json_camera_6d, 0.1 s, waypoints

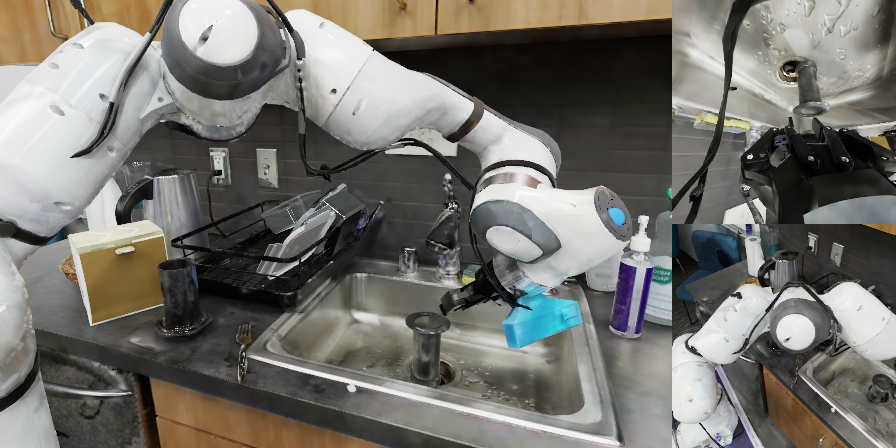R 216 149 790, -32 47 82, -89 14 -43, 40. Camera 422, -2 -96 -29
{"arm": {"position": [0.216, 0.149, 0.790], "rotation": [0.317, 0.873, -0.370, -0.893, 0.143, -0.428], "gripper": 0.040}}

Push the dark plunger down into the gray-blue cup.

{"arm": {"position": [0.209, 0.154, 0.806], "rotation": [0.329, 0.868, -0.370, -0.890, 0.155, -0.429], "gripper": 0.040}}
